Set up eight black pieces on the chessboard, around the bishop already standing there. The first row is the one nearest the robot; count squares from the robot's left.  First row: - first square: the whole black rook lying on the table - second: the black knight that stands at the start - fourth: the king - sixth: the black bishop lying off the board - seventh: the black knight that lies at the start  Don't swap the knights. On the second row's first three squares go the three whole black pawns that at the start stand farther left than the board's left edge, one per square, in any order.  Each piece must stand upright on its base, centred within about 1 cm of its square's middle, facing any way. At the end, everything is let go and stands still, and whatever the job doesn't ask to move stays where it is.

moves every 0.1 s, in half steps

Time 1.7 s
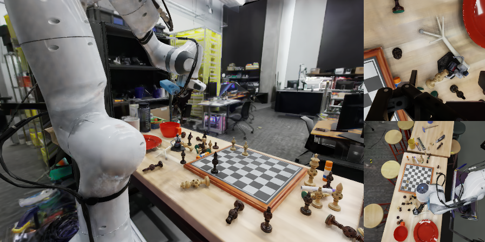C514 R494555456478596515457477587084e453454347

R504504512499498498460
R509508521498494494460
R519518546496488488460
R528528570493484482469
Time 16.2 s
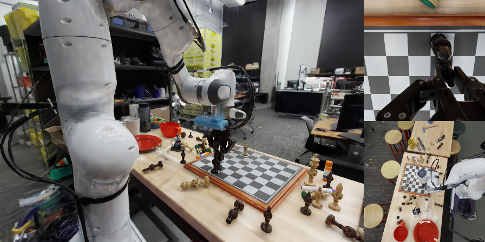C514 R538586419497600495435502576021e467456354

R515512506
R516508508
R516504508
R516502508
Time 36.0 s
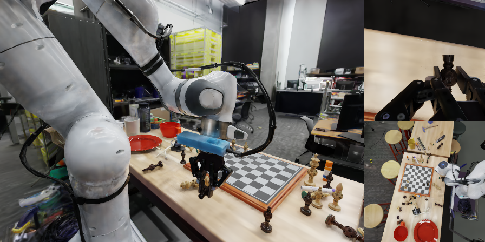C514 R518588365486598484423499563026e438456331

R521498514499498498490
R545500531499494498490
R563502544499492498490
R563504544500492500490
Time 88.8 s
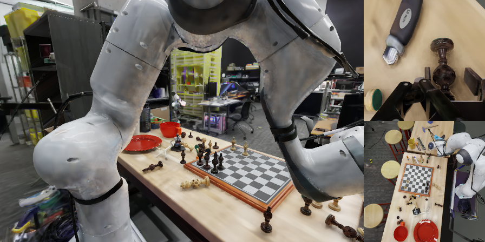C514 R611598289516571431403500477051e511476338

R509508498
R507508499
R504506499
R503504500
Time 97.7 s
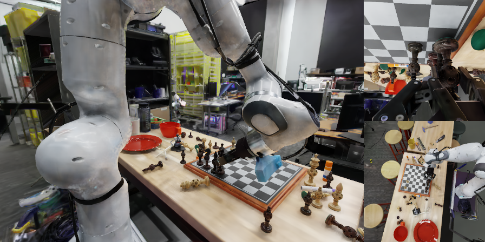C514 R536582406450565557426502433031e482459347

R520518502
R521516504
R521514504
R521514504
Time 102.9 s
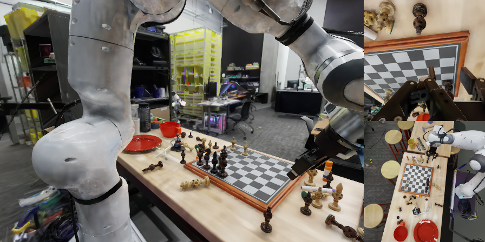C514 R581571363474586544414501449039e490462340

R595542417481508492500
R596544418484506492500
R595546417486504496500
R593548418489502496500
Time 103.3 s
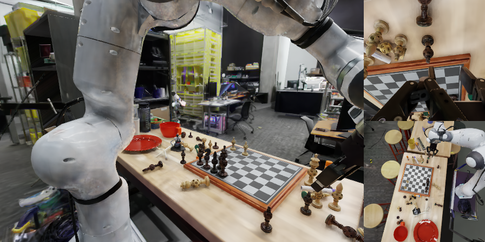C514 R591573353480589540412501453039e496465338

R575544437492500499500
R566550445493498501500
R558554451494496502500
R554556455496496501500
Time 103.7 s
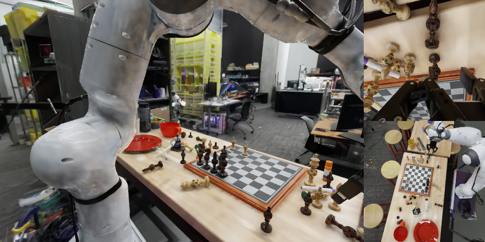C514 R599577346481590539411501455039e502469337

R548554457496494501500
R542550459496494501500
R534544463496494501500
R529540466496492501500
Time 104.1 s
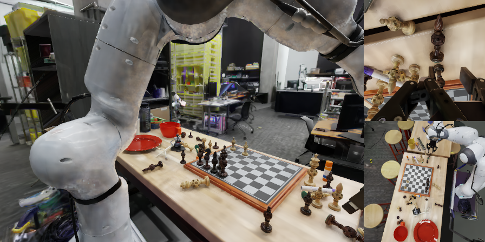C514 R603580343482590539410501456039e507473335

R525538470497492502500
R523538471497492502500
R522540473498492501500
R520540471498492501500
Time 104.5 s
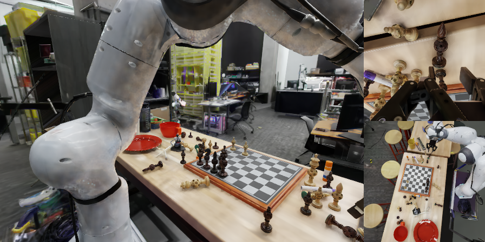C514 R605582342482590539411501455039e509475335

R517536474498492501500
R514532476497492502500
R511528478497492502500
R508526481497492502500
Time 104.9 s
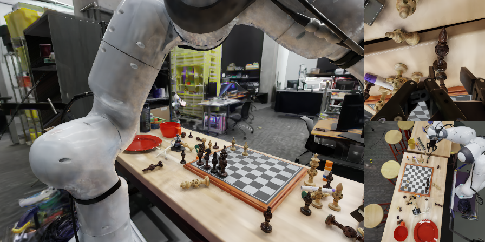C514 R606583341482590539411501455039e510476334

R508526481497494502500
R506526482497494502500
R508526484498494501500
R507518489
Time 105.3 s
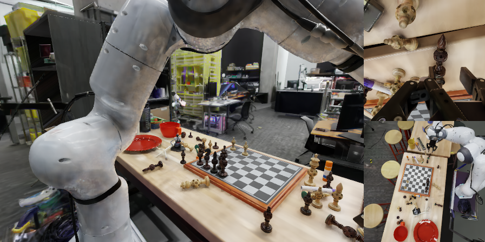C514 R607585339480591537411500454039e512477334

R503510495
hold
R500494503
R498492504
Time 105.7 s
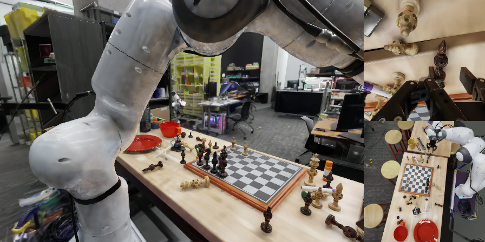C514 R608587338479591537412500452039e513479333

R498494504
R495496504
R496498501
R496498501
R494498499
R496498501
R496498501
R492518509
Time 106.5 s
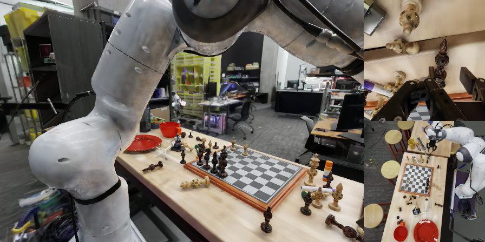C514 R608587339480591537412500452039e513479333

R490534516500498500500
R490538516
R494544515
R500544513
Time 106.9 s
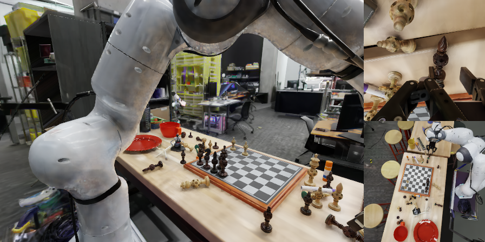C514 R605590341478590538413499451039e513479334

R505538509
R506538508
R508536507
R509534505
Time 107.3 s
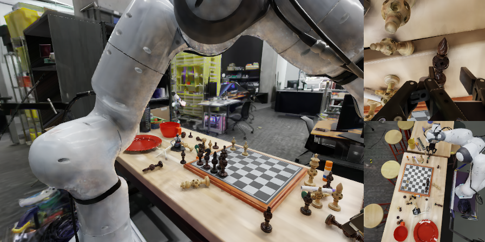C514 R604594342477590538413498451039e513479334

R509532508
R509532508
R511530507
R511528507
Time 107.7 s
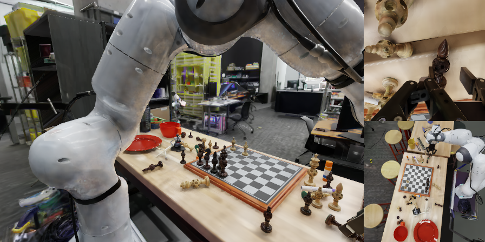C514 R603596343477590537413498451039e514479334

R513528507
R513526507
R515524506
R514520504
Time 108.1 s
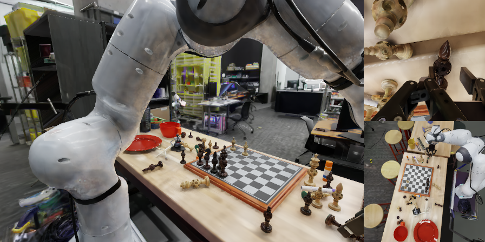C514 R603597343477590537413498451039e514480334

R514518504
R514518504
R514518504
R511516504
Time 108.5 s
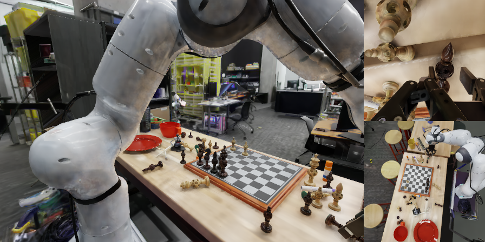C514 R604598344478590537413499451039e514480334

R507512502
R506506501
R504500499
R503496500
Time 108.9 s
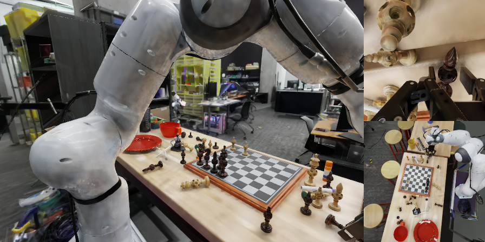C514 R604600344479591537413500451039e515481335

R503496500
R501496502
R501496502
R501496502
R501496502
R500496500
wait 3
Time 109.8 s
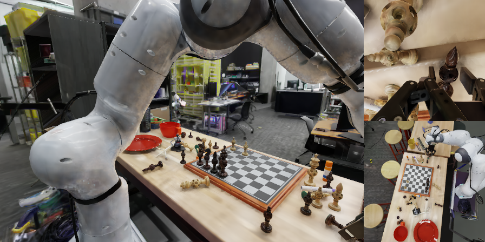C514 R605599344480591537413500451039e515481335

R499498498500500500460
R499498498500500500460
R499498498500500500463
R498498501500500500473
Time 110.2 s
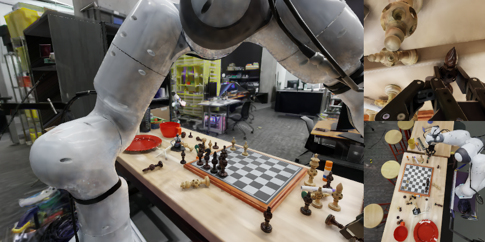C514 R605599344480591537413500451025e515481335

R498498501500500500475
R498498501500500500475
R498498501500500500475
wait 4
R497486500
R497470500
R497446500
R496428501
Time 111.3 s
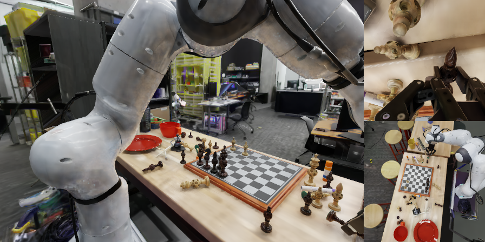C514 R605595344480591537413501451025e513479335

R494432499
R495442497
R495466494
R497486492497502505490
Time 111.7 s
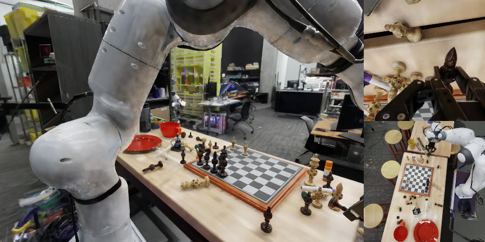C514 R605587345481591538413503450025e510476335

R497500492497502505490
R497504492497502505490
R497504492497502505490
R497504492497502505490
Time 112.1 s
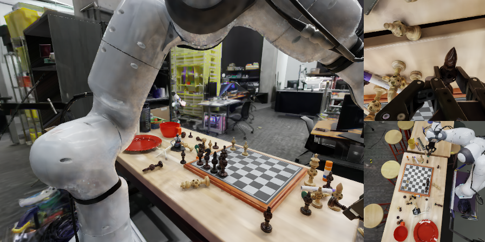C514 R605586345481591538413502451025e510475335

R498504491
R501504492
R503504495
R505504496
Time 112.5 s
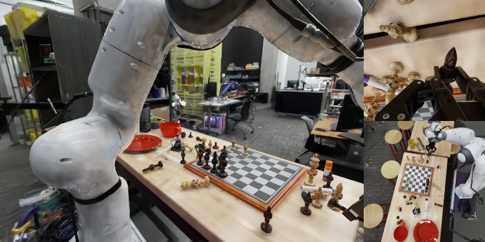C514 R604586344480591537413500451025e510476335

R506504498
R504502499
hold
hold
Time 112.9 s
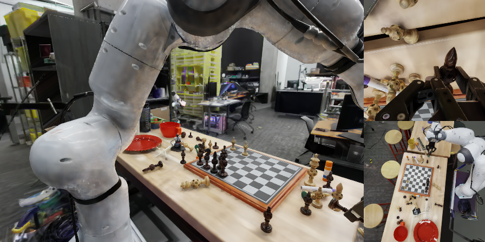C514 R605587344479591537413500451025e511476335

hold
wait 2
R497486500497502502490
R497472500492506506490
R497442500483512514490
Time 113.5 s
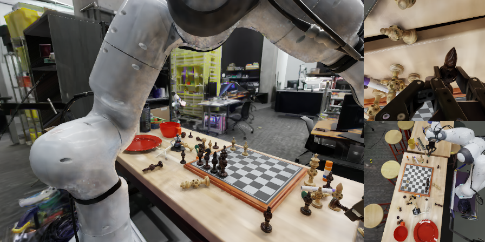C514 R605586343478591536412498452025e511476335

R497414502474518518490
R490414513466522522490
R482424522462524523490
R466454535459526522490
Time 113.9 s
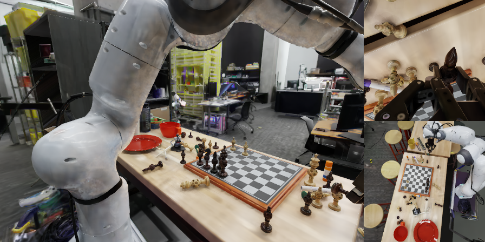C514 R603574344470592523409479465025e510475339

R454480545458526521490
R440496550457526519490
R433502554457526519490
R427502553455528518490
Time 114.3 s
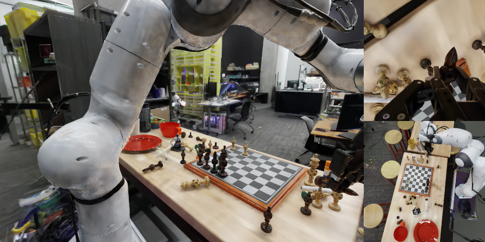C514 R597573352461592507409462484025e509475345

R423500551454528516490
R421498552454526513490
R420498551454526513490
R420498551453524512490
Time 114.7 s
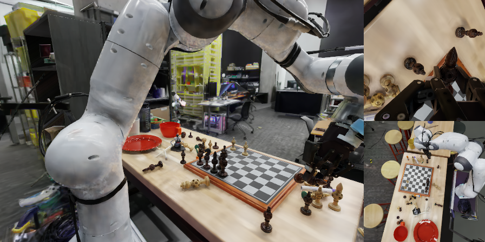C514 R587573361452587491412453507025e508474351

R422498549453524512490
R423500551453524509490
R425500550452522507490
R427504550451522506490
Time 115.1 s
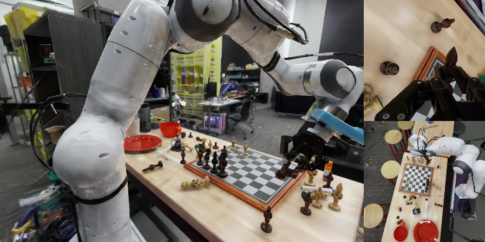C514 R576573369445580477417452529025e507475357

R429506549449520507490
R430510550448520505490
R433510551448520505490
R437510553448518503490
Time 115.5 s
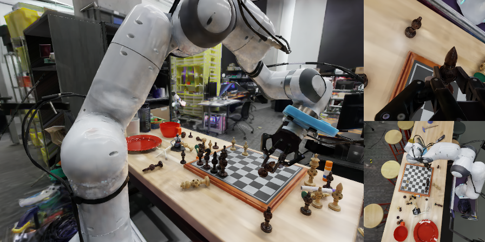C514 R565573377439570464424459550025e506477364

R443508553448516503490
R443506553447516501490
R445506554447514501490
R453506547446514500490
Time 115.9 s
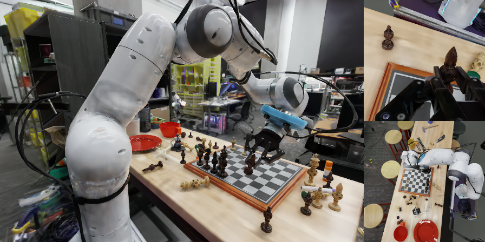C514 R555574385434558452429473565025e507481371

R461506541445512498490
R477514529448510498490
R489524519449508497490
R500538510463506499490
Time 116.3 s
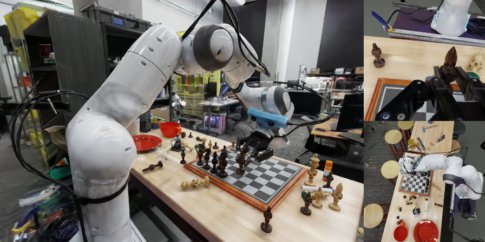C514 R550575389431544442433492574025e510488378

R505544506476504499490
R507540505486502498490
R505532503490502497490
R504522505493500498490
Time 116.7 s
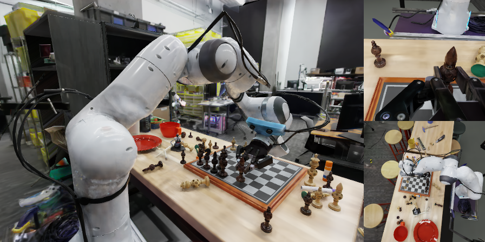C514 R550581389430539440434498575025e513495381

R502514506
R501514507
R499516506
R499520506
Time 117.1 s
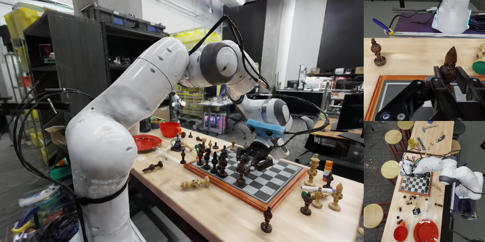C514 R551583389430539440435499576025e514496382

R499520506
R499516506
R499512506
R501510507
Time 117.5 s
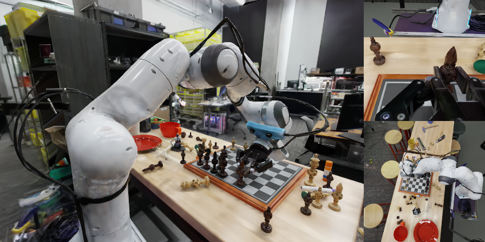C514 R551584389430538440435499576025e514497382

R501508507
R501508507
R499508506
R501508504
R500506503
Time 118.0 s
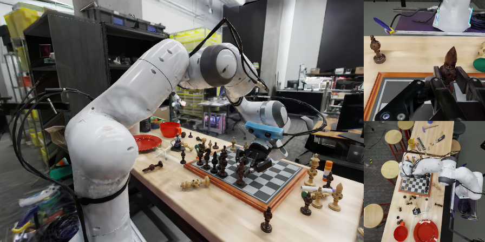C514 R551585389431538439434500575025e513498383

R500504500
hold
hold
hold
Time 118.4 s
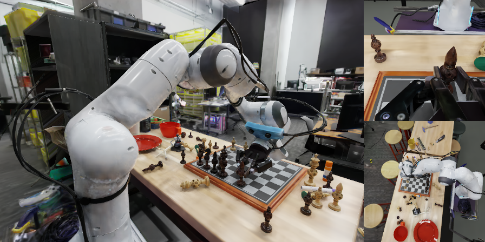C514 R551585389431539439434500575025e513498383

hold
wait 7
R497500500501500502520
R497500500501500502520
R497500500501500502520
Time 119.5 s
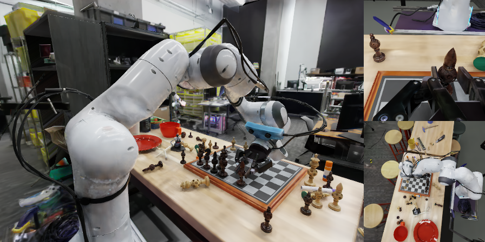C514 R551585390431539439434500575036e513498383

R499500498500500500513
hold
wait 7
R504486505
R509474508
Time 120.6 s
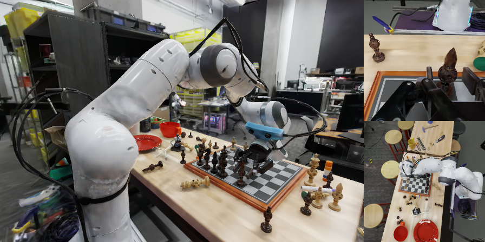C514 R551585390431539439434499575045e513498383

R519440518
R530408528
R540384534506500495500
R545374538513498490500
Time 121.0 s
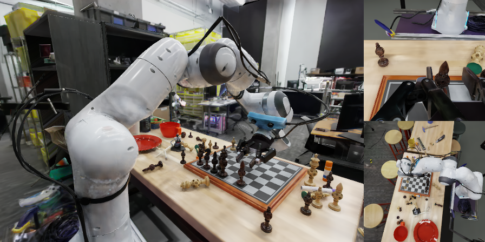C514 R553577392431540440434500575045e513497383

R536388535525496483500
R523406533531494478500
R487438538536492474500
R455466543540492470500
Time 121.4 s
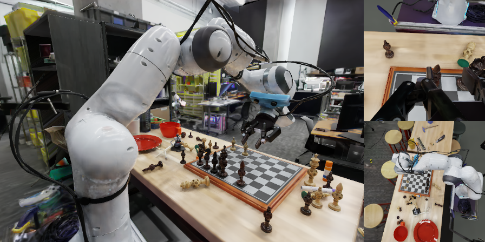C514 R559561399440559447432496573045e507486379

R423484548537492473500
R402490547533494477500
R395492545527496479500
R394496543525496477500
